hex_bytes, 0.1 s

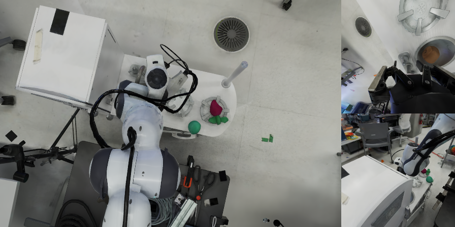R -56 1267 273, -4 97 24, -61 17 -78, 69. Camera 1351, 0 100 8, 100 0 0

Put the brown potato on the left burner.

8618978077B77E48CF084
